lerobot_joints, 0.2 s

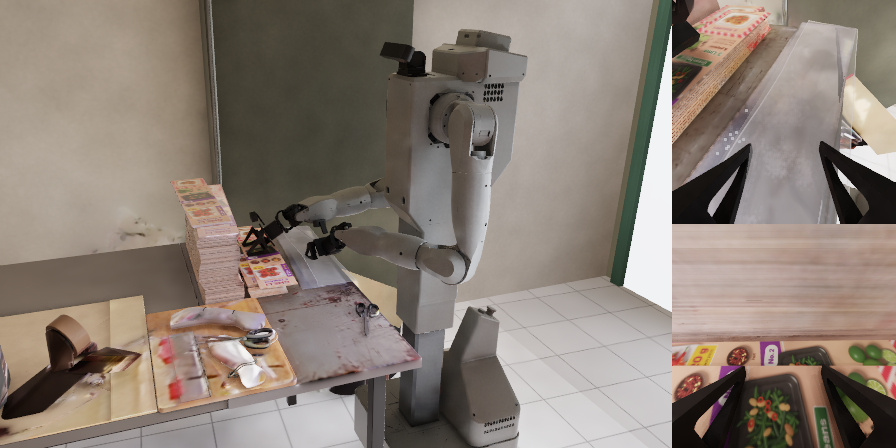R joints 10 -26 8 102 -32 -28 -16, 577 -317 65, 85 -3 -52, -4 -100 0, 89. L joints 5 12 -60 -98 -2 36 13, 329 -268 30, 29 -74 -60, -95 -32 -6, 78. Camera 981 1690 899, -33 -88 -34, -94 35 0
{"right_j1.pos": 9.5, "right_j2.pos": -26.1, "right_j3.pos": 8.0, "right_j4.pos": 101.6, "right_j5.pos": -32.1, "right_j6.pos": -27.9, "right_j7.pos": -15.6, "right_grip.pos": 99, "left_j1.pos": 4.7, "left_j2.pos": 11.8, "left_j3.pos": -59.9, "left_j4.pos": -97.5, "left_j5.pos": -1.7, "left_j6.pos": 35.6, "left_j7.pos": 13.3, "left_grip.pos": 87}

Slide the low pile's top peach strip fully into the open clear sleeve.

{"right_j1.pos": 10.8, "right_j2.pos": -26.0, "right_j3.pos": 7.7, "right_j4.pos": 102.5, "right_j5.pos": -32.2, "right_j6.pos": -28.6, "right_j7.pos": -16.0, "right_grip.pos": 99, "left_j1.pos": 4.2, "left_j2.pos": 12.0, "left_j3.pos": -59.9, "left_j4.pos": -97.0, "left_j5.pos": -1.7, "left_j6.pos": 36.2, "left_j7.pos": 13.1, "left_grip.pos": 89}
